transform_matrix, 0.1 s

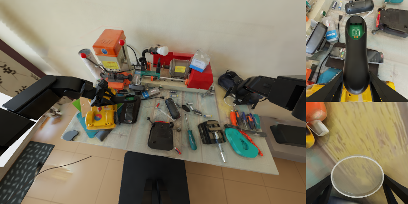R 563 -526 12, -4 4 -100, 65 76 0, 79. L 472 226 159, 7 -69 -72, -99 -11 0, 42. Base. Camera 216 25 594, 49 -1 -87, 0 -100 1
right matrix: -0.759 0.649 -0.042 0.563 0.648 0.760 0.036 -0.526 0.055 0.000 -0.998 0.012; gripper: 0.079
left matrix: 0.078 -0.994 0.073 0.472 -0.714 -0.107 -0.692 0.226 0.696 0.001 -0.718 0.159; gripper: 0.042
base: 0.000 0.000 0.000

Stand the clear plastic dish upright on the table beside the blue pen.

right gripper: 0.074
left gripper: 0.031
